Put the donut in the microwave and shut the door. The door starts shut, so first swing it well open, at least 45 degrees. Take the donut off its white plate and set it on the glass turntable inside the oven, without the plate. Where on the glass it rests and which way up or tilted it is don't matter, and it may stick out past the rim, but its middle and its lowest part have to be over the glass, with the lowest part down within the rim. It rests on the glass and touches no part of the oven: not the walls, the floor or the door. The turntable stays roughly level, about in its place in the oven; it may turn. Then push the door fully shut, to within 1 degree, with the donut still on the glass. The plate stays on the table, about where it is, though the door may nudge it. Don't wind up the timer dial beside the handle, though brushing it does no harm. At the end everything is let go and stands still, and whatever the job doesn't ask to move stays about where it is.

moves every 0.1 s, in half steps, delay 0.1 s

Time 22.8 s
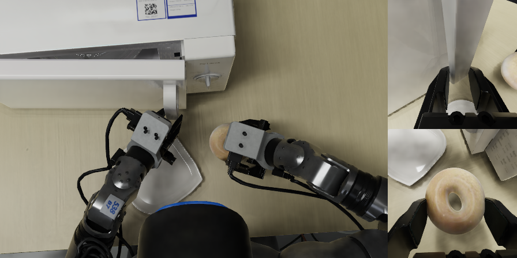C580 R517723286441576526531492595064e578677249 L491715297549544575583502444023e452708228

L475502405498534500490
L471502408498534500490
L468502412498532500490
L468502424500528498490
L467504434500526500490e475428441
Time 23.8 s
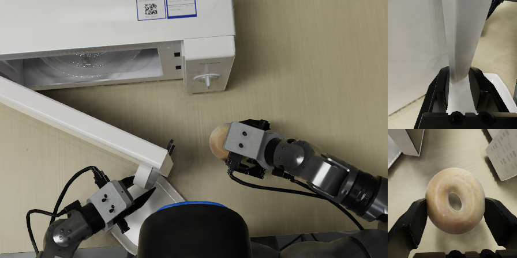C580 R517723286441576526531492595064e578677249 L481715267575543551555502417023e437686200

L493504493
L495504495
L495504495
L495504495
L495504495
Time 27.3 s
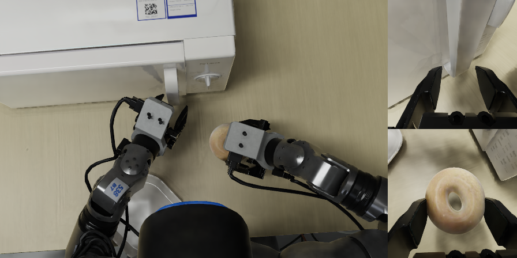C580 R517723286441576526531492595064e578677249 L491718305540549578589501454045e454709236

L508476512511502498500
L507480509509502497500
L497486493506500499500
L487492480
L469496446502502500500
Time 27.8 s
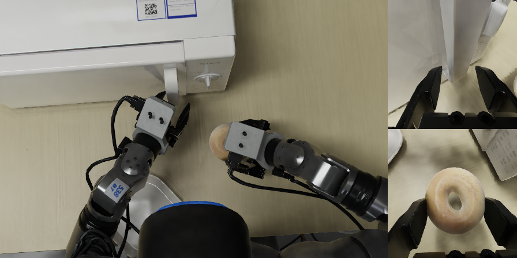C580 R517723286441576526531492595064e578677249 L492715305541545579588501453045e453708235

L454498423500508500500
L442494413500524500508
L437488416500538500509
L432486424500546500511
L433484430502546498507
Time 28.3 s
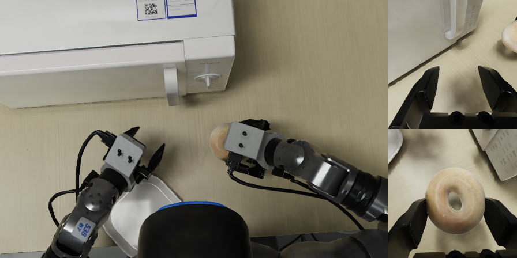C580 R517723286441576526531492595064e578677249 L479718286551551569580501440054e440699216

L426492431502548502511
L421500426501552506508
L421516418500556514511
L424530410499560516508
L440544413497558520509
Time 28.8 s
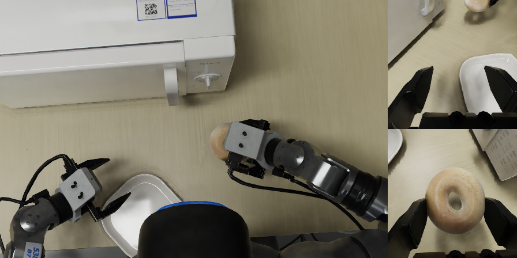C580 R517723286441576526531492595064e578677249 L464720266575554539546500411073e433684204

L451552415494554521505
L464550425492544521505
L470544438495536517500
L479530458496524513500
L483522471496514510500
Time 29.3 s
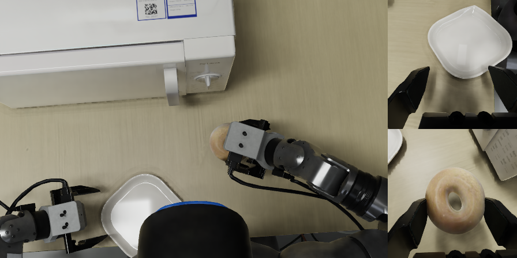C580 R517723286441576526531492595064e578677249 L458729253576564514517502401080e432683204

L489512482497506506500
L489506490
L493502495
L492502497
L492502497
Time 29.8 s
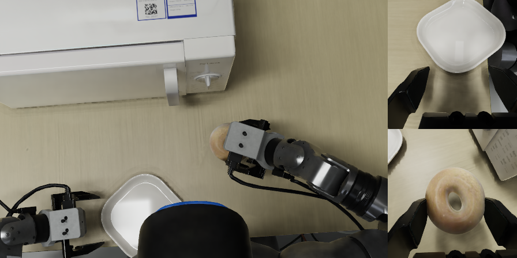C580 R517723286441576526531492595064e578677249 L457731250575566510511502401080e432683204

L492502497
L492500497
L494500499
hold
hold
hold
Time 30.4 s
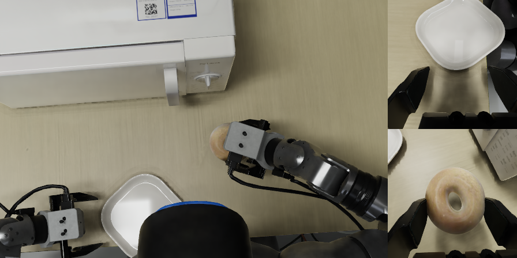C580 R517723286441576526531492595064e578677249 L456731250574566509512501401080e432683204

hold
L506506501
L512512502
L520524501
L527536498
L533528499
L535518500496498501500
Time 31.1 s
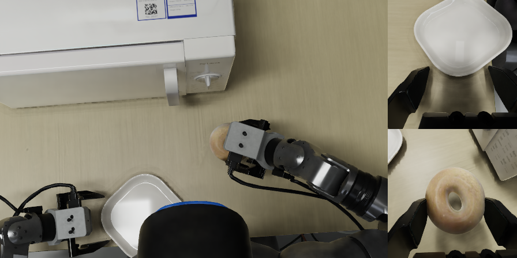C580 R517723286441576526531492595064e578677249 L459734251574566510512502401080e433685204

L544508505498494500500
L549506508498490500500
L555504509498488500500
L555502509498488502500
L557502510500488500500
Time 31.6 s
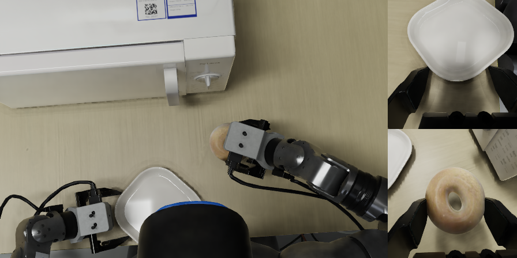C580 R517723286441576526531492595064e578677249 L469735253574566514519501402080e436687203

L557502510500488500500
L557502510500488500500
L557502510500488502500
L559500510500488500500
L559500510500490500500
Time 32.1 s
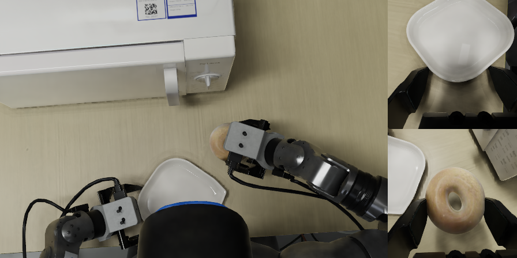C580 R517723286441576526531492595064e578677249 L481736256571566523530500405080e440691202

L553500509500492500500
L546500506500492500500
L534498502
L526498500
L518496501
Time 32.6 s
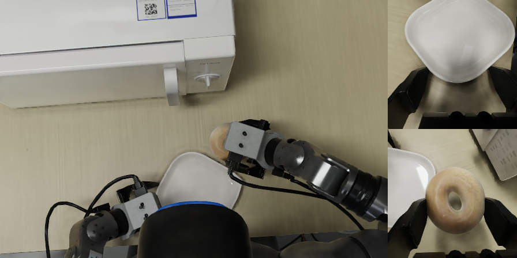C580 R517723286441576526531492595064e578677249 L488736257570567526535500406080e443695202

L514496500e513508496
L510496500e513506496
L508496499
L508496499
L509496497
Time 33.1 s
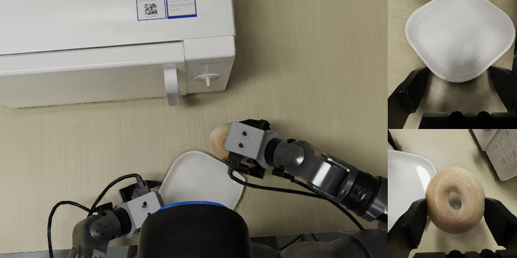C580 R517723286441576526531492595064e578677249 L489736258569567527535500407080e445696202

L509496497
L504498499
hold
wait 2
L488492496
L475486490
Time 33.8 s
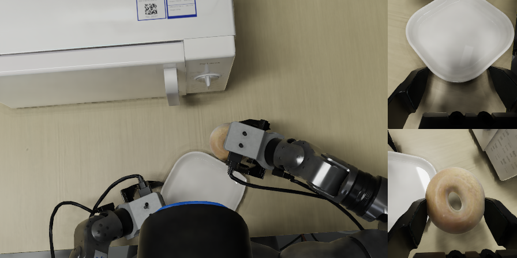C580 R517723286441576526531492595064e578677249 L489736257570566526535501406080e445696201

L455456503505490493494
L442430519511482484494
L444400557521470473488
L449384585528460466491
L472392607526450466487
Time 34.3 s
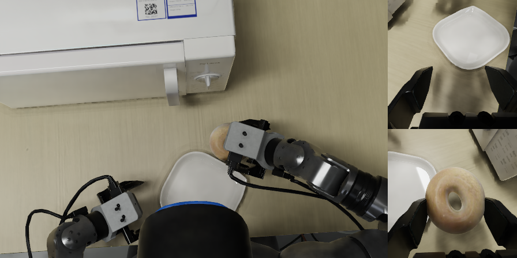C580 R517723286441576526531492595064e578677249 L480723261572557540546503411069e444692198

L487410613519446469491
L511448605507450481491
L525480591498456489495
L536506575488462498494
L539518567486466502500
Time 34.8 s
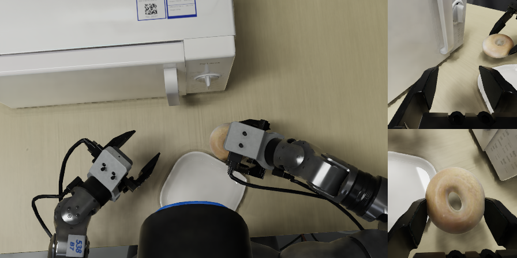C580 R517723286441576526531492595064e578677249 L480708286559537571576504435053e448703212

L545520556485472504494
L541518556487472504500
L528520541489480506500
L513522529491484507500
L504516515495492505500
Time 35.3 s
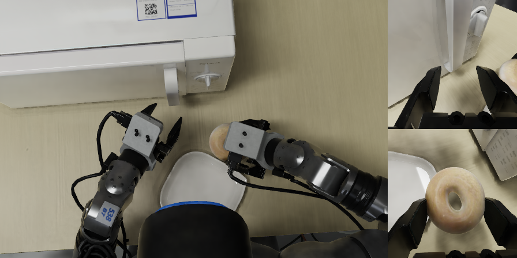C580 R517723286441576526531492595064e578677249 L489710299543544579588501452047e457710231

L501506508
L497500506
L497498506
L497498506
L497498506
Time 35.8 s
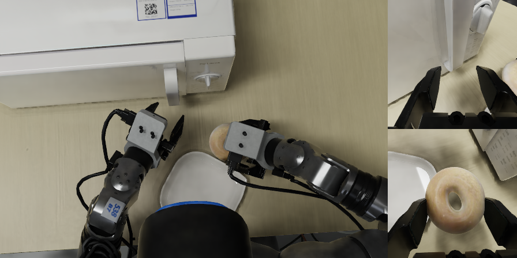C580 R517723286441576526531492595064e578677249 L490711299542545579588500453047e458711232

L497500504
hold
hold
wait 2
L506504511
L510510522
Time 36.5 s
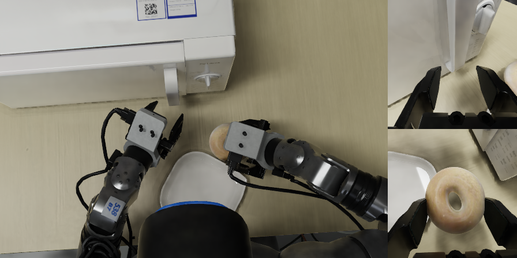C580 R517723286441576526531492595064e578677249 L489711300541545579588501453047e458710233

L515516531
L517518531
L514514525
L511508516
L507502507500500498460
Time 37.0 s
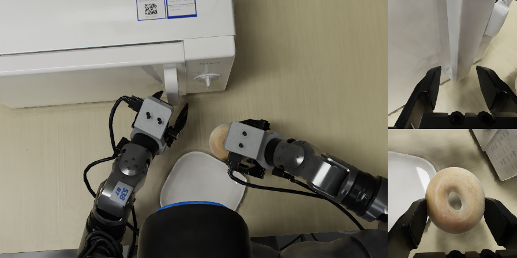C580 R517723286441576526531492595064e578677249 L492715306541546579588502453047e459710235

L506498503500500498460
L502496500500500498467
L500496502502498498477
L500496502502498498477
L500496502502498498477
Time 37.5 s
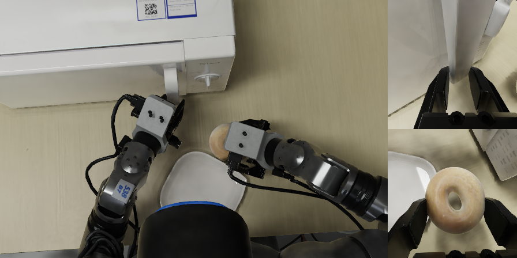C580 R517723286441576526531492595064e578677249 L492715306541546579588502453024e459710235

L499496494500502498490
L498496486500504498490
L498498461500514498490
L495498442502520498490
L489498419502528498490
L484498404500534500490
L475498394500538500490
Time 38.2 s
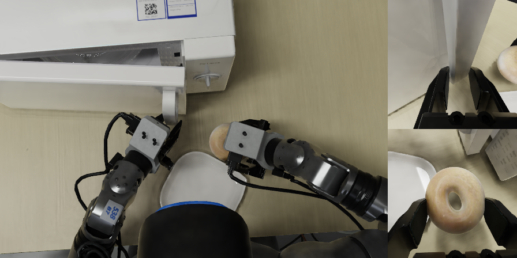C580 R517723286441576526531492595064e578677249 L491715294552545573581501442024e452708225

L469498393500540500490
L464498401500538498490e442412399
L461498408500536498490e458410414
L456498413500536498490
L449500414498536498490
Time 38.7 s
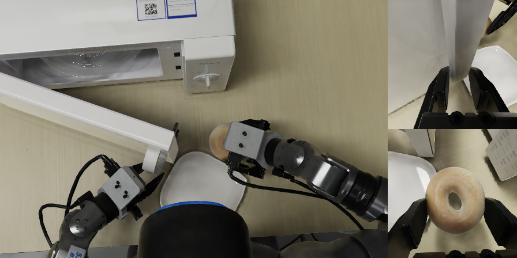C580 R517723286441576526531492595064e578677249 L483715270571545554559502420024e440691202

L440500413498538498490
L430500409498540498490
L420502409498540500490
L415502413498540500490
L423502428498534500490
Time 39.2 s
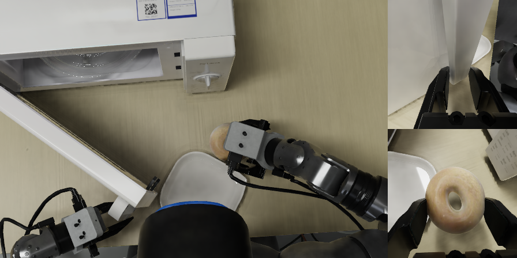C580 R517723286441576526531492595064e578677249 L469716251585543530533503405024e438680195

L431502440496526501490
L450502459496516501490
L462502471496510501490e475472514
L476502484496504501490e480472511
L486502489
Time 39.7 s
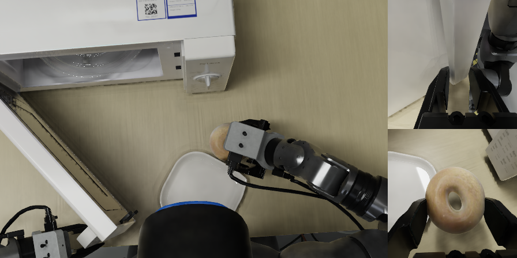C580 R517723286441576526531492595064e578677249 L460716243588544518518503402023e436678196

L493502495496496499490
L493502495494496499490
L493502495494498501490
L493502495494498501490
L493502495494498501490
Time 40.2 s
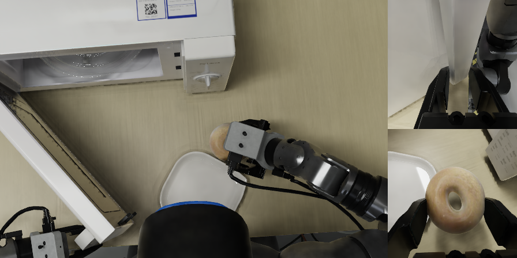C580 R517723286441576526531492595064e578677249 L460716243588543517517504402023e435676197

L493502495494496501490
L494500497
L496500497
hold
hold
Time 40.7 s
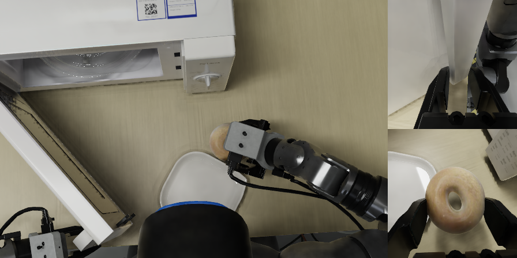C580 R517723286441576526531492595064e578678249 L459716243588544517518503402023e434676197

R488498500499502504490
R476494498501504506490
R445486499502512514490
R420476495500516522490
R389466496499524530490
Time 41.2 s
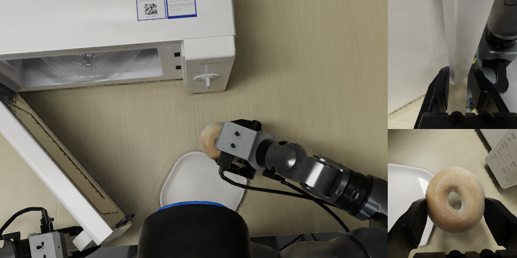C580 R511722287437572529536493593064e574682251 L459716243588544518519502402024e435676197

R375462495499530532490
R369466506501534531490
R378472524504536525490
R403490557509538510490
R425500583514538498490e389512520
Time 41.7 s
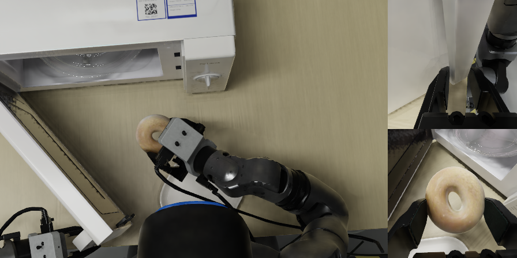C580 R479712291430553548559505581064e550699256 L459716243588544518519502402024e435676197

R450508593516536490490
R464510583514530490490
R478508559510520491490
R484504536507512495490
R489500514504504499490
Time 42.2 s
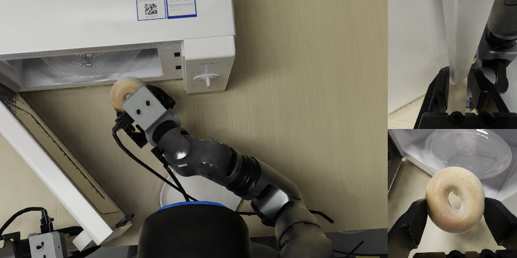C580 R472714306445552565574495567063e535699260 L459716243588544518519502402024e435676197

R489496502
R490492496
R490492496
R489494494
R491492494
R491494494
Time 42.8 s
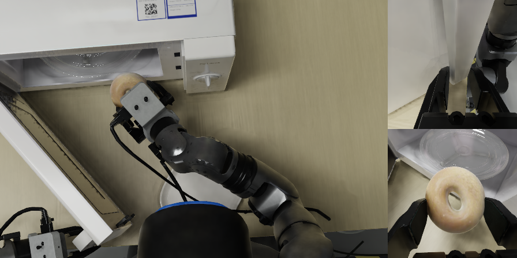C580 R472714308446552566575494565063e534698260 L459716243588544518519502402024e435676197

R494496497
R496496497
R496496499
hold
hold
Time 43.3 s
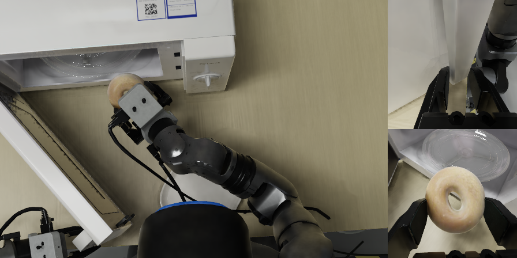C580 R471713308445551566575494566063e533698260 L459716243588544518519502402024e435676197

hold
hold
R496502510504504499490
R491502519509506497490
R481506541515512496490
R476508561521516497490
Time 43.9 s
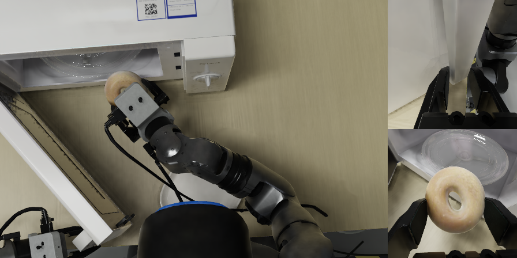C580 R469713311448548570577490564063e530697261 L459716243588544518519502402024e435676197

R472512570518518501490
R472514572515520505490
R475514565504520513490
R483514562495520517490
R491514551489516516490
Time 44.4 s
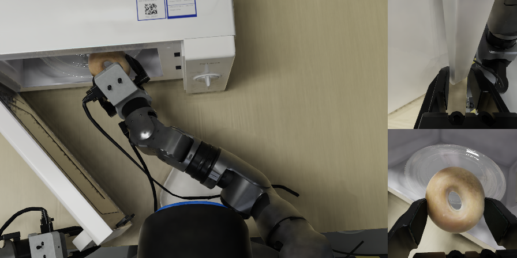C580 R461714323454539580584489554063e521692263 L459716243588544518519502402024e435676197

R495514540489514514490
R500516526490510511490
R501516520490506509490
R502514512493504505490
R501512508494502501490
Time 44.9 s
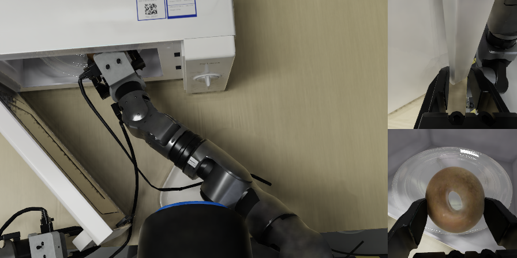C580 R460716330457540581588499548063e513685265 L459716243588544518519502402024e435676197

R501508504
R501504504
R502504502
hold
hold
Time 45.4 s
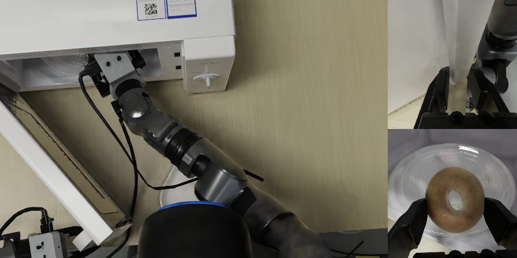C580 R460717331457541580588500547063e511683265 L459716243588544518519502402024e435676197

hold
hold
hold
hold
hold
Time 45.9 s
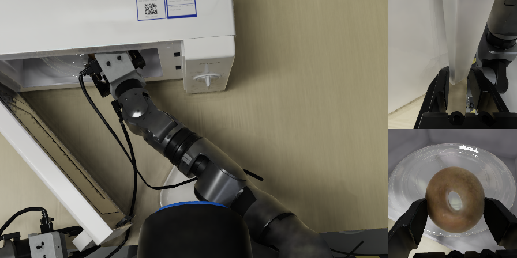C580 R460717331457541580588501547063e511682265 L459716243588544518519502402024e435676197

R500500500500500500519
R500500500500500500519
R500500500500500500514
hold
hold
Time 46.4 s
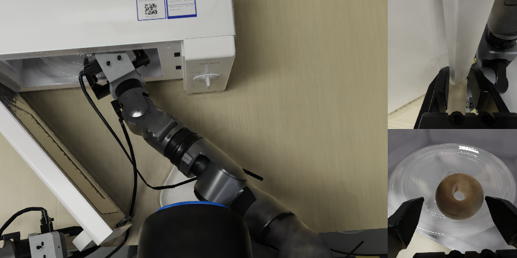C580 R459717331457541580588501547081e511682265 L459716243588544518519502402024e435676197

hold
hold
R502500498
R503500496500500498500
R504498488503498494500
R507498483506496491500
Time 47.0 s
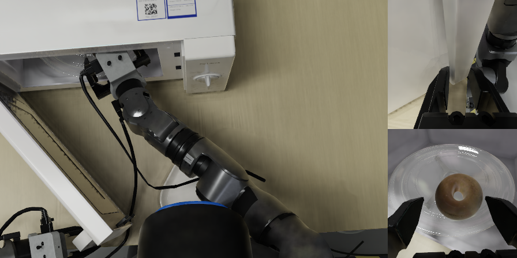C580 R460717331457541580588501547081e513684265 L459716243588544518519502402024e435676197

R515492470511490486500
R517484458515486480500
R522478443513482482500
R521474433509480483500
R531472422495476491500
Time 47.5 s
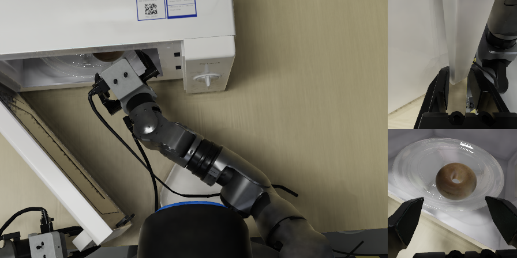C580 R465716323456542579584488553081e523693263 L459716243588544518519502402024e435676197

R535474411480474499500
R546480394477464506500
R556484382478456510500
R579498381482454509500
R587504383484456510500e627508432
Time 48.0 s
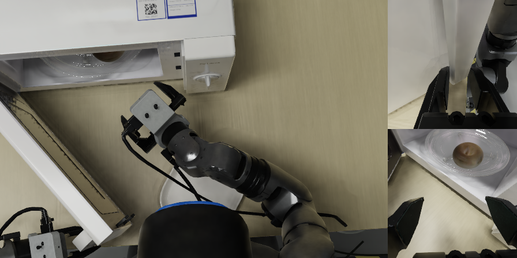C580 R479715300437552557565496576081e545698256 L459716243588544518519502402024e435676197

R604516398485466508500e634488417
R610520413485472506500
R615522432491476503500
R610520435493474503500
R605524443501468496500
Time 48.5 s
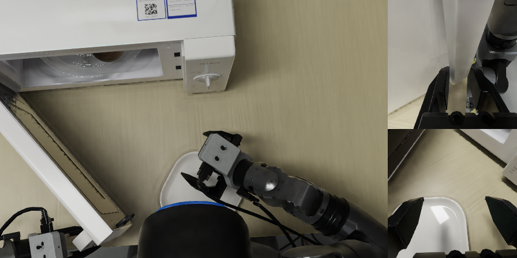C580 R502723279427559534547508588081e571692241 L459716243588544518519502402024e435676197

R602526450505464493500
R594530459510462488500
R589532462511462484500
R567526475511472486500
R549520484506480489500e503488484
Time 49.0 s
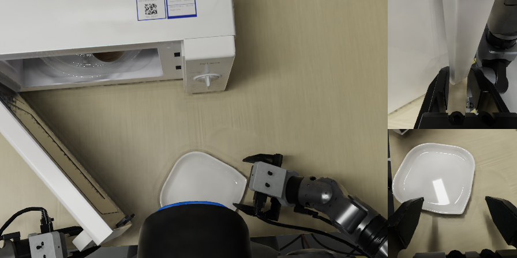C580 R522730268424564515523504597081e582676230 L459716243588544518519502402024e435676197

R530512493503492494500e500498486
R520508499503498494500
R514504500
R514504500
R512504500
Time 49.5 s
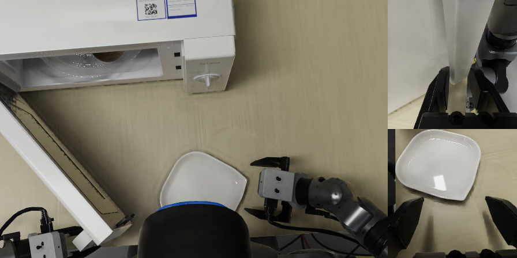C580 R526731266425565511516501599081e582675229 L459716243588544518519502402024e435676197

R512504500
R510504500
R508504499
R504502501
hold
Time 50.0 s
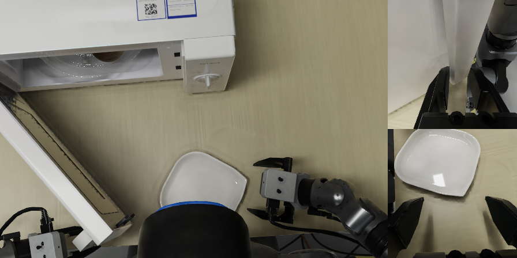C580 R527731266426566512517501599081e582675228 L459716243588544518519502402024e435676197

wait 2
L509500508500498500490
L518500513500494500490
L543498536500480500490
L562498553500472498490
L577498574500464500490
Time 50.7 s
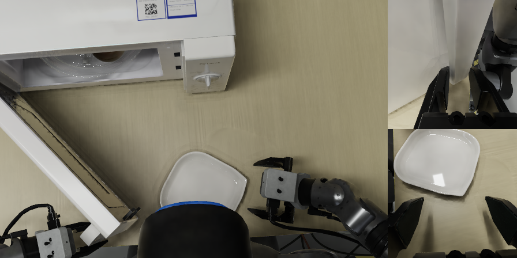C580 R527732266426566512517501599081e582675228 L465716247586544526528502404024e435676196

L583498587500460500490
L577496594500458500490
L569496595502460500490
L560496591502460500490
L552496590500462500490
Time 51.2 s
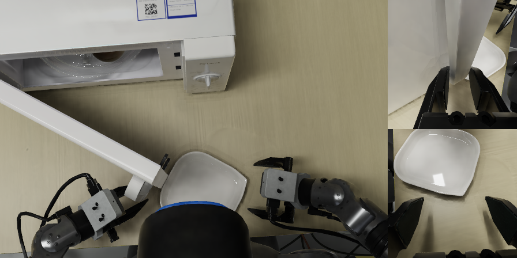C580 R527732266426566512517501599081e582675228 L479715264577544546552500414024e436683200

L544496590500462500490
L541496592500462500490
L536496599500460500490
L531496605500458500490e550572610
L524496599500462502490e554554600
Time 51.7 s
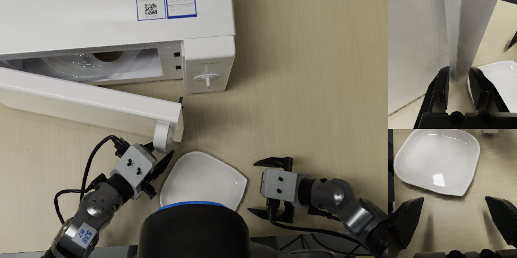C580 R527731266426566512517501599081e582675228 L489715286561545566573500432024e440700218

L517496590502464502490
L510496571502472502490
L507494556502480502490
L504494539504488503490
L503494531504490501490
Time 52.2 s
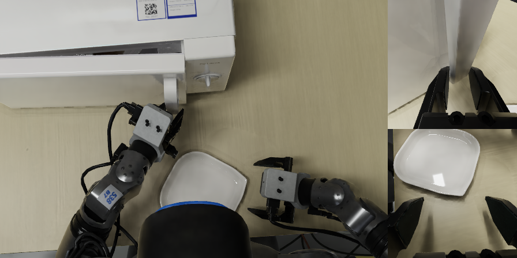C580 R527731266426566512517501599081e582675228 L492715302544546577587500450024e451708234

L502494523504494501490
L503494519
L502494511
L503494507
L501494504
